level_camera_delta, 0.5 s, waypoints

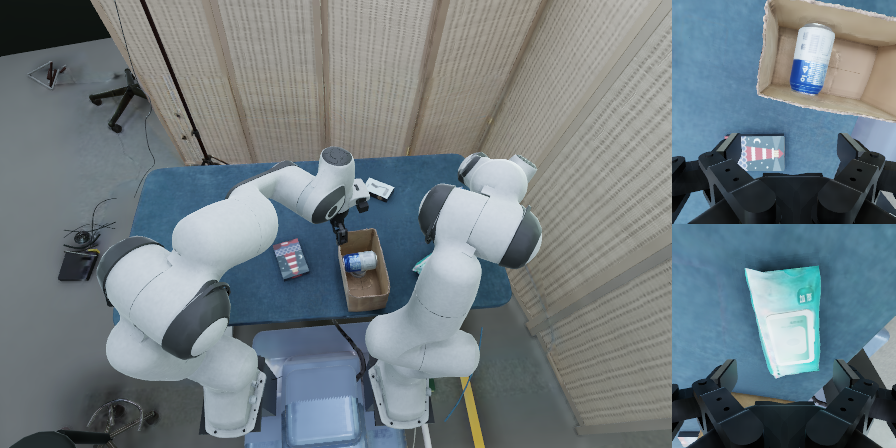R 433 1058 610, -36 90 -25, 49 -5 -87, 85. L 9 936 565, -1 100 0, 34 1 -94, 85. Camera 1198, 1 85 53, 100 -1 0

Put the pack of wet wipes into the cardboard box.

R515556500500488509500 L357470516499468499501
